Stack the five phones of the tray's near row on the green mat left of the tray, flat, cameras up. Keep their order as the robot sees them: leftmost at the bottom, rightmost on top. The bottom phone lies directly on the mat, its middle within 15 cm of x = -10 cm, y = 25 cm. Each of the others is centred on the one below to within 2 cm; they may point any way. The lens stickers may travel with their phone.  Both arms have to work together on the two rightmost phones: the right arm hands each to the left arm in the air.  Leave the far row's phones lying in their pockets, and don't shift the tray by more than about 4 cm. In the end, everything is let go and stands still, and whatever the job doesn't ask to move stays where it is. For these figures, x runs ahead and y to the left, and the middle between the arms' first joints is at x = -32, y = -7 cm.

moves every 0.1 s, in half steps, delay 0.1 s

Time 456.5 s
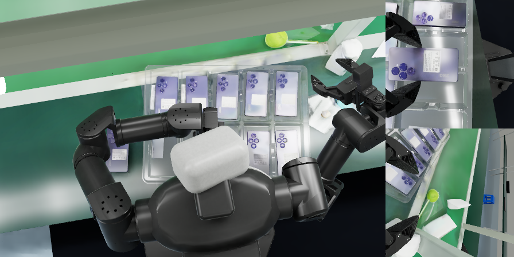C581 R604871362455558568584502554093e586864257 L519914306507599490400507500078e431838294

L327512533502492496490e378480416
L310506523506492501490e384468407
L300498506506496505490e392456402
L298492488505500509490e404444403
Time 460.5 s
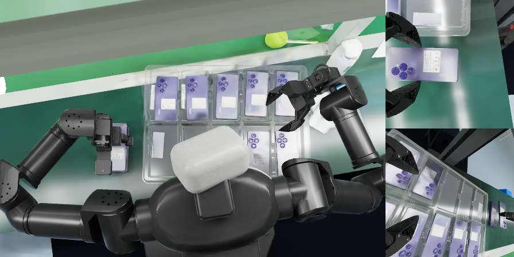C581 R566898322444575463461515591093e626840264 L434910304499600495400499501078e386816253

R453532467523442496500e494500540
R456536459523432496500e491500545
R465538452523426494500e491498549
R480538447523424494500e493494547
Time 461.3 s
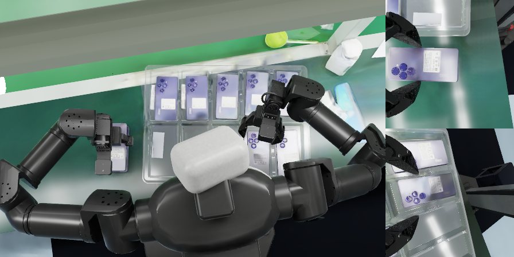C581 R556913304488589456403499525093e623839279 L434910304499600495400499501078e386816253

R510512483504474498500e498494514
R503504494502490500500e499498508
hold
hold
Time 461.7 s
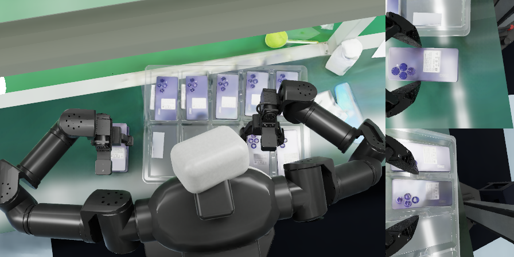C581 R558916300498591458400500504093e623837282 L434910304499600495400499501078e386816253

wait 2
R500508498 L500512500
R500516496 L500524500
R503520492 L502532500
R501520490e504484517 L502532500
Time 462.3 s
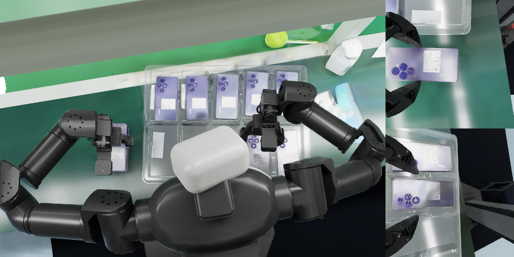C581 R558917300498591459400500504093e623837282 L433913305498600495400499501078e386817254

R501520490e506482521 L502530500
R508518497 L502528498
R503522492 L502522498
R501528490 L502516498
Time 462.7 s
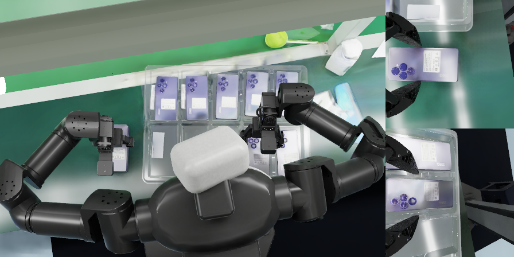C581 R559921298498591458400500504093e624836284 L433918304499600495400499501078e387819254

R499526488e497500508 L502512500
R501514492498500500472e499496510 L502506502498500500515
R504504500500500498472 L502502502498500500515
R502500500500500498477 L502500502500500500513
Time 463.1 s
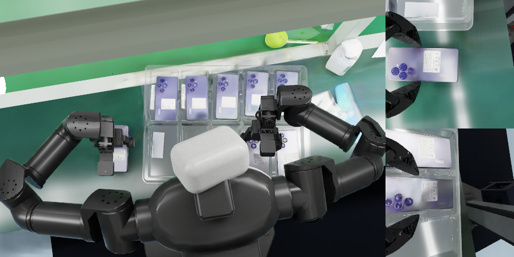C581 R558925297498591458400500504084e623836285 L433920304499600495400499501083e388820255

R500500500500500498487 L500500500500500500506
R500500500500500500487
R500502500500500500487
hold
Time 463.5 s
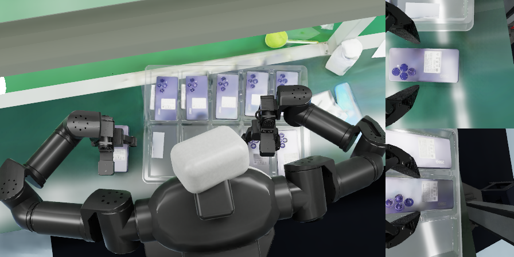C581 R559925297498591458400500504078e623836285 L434920305499600495400499501092e388820255

hold
R502492500 L500490500
R500482500 L500476500
R500476500 L498468502
R498474502 L498468504
R498474502 L500468504
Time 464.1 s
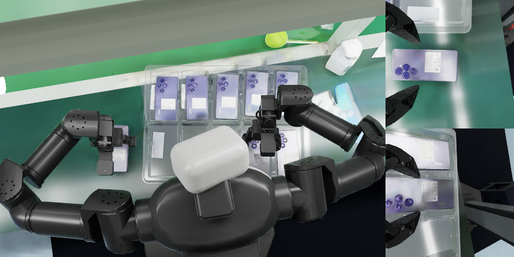C581 R559922296499591458400501504078e625834285 L434916304499600494400499501092e387819255

R498482502e508482515 L500478504
R498482502e508480515 L497478506
R500478502 L498472502
R498476502 L500468504
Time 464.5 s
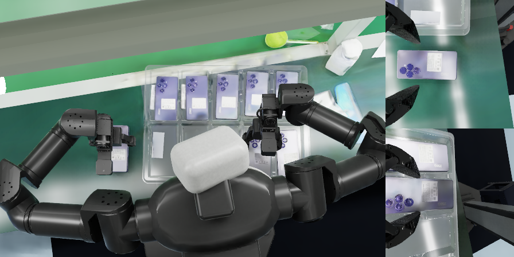C581 R559919297499591458400500504078e626831286 L434912304499600494400499501092e387817254

R498476500 L500468504
R498474502 L499468506
R498482502e507482511 L497478506
R500492504e503486512 L500490504
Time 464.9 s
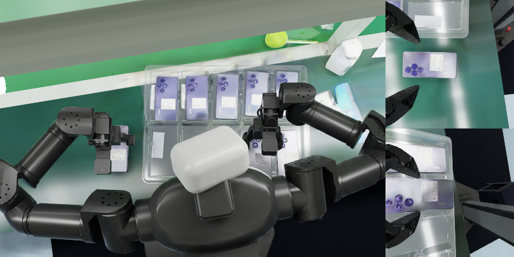C581 R559914296499591458400500504078e627829287 L434906304499600494400499501092e386814253

L500496502
hold
hold
hold
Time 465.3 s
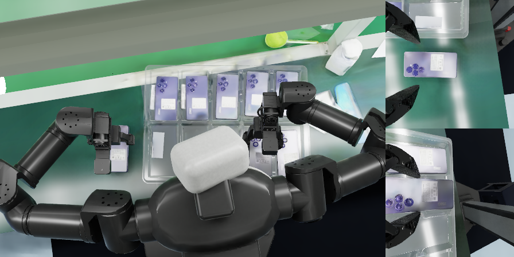C581 R559914297499591458400500504078e627828288 L434905304499600494400499501092e385814253

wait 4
R485502504498502502490e491508507
R446504516497508506490e476522521
R398508531495516510490e449536541
R354506542493520511490e425544562
R329500552491522509490e401540580
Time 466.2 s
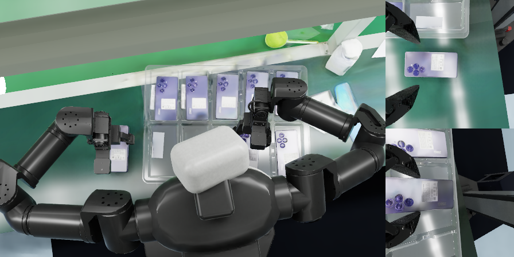C581 R544914301491589456401496512078e620832294 L434905304499600494400499501092e385814253

R315492554493520505490e381528590
R317486556498516500490e369508594
R332482550501512494490e363488590
R356482548505508490490e369472578
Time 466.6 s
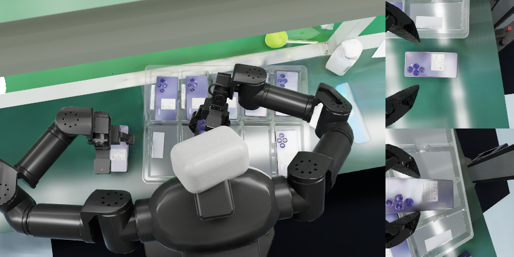C581 R508913311482587453404494527079e598837310 L434905304499600494400499501092e385814253

R389486542509506487490e387464560
R422490536511506487490e413464543
R455492521509502493490e447474524
R485498510e479488510
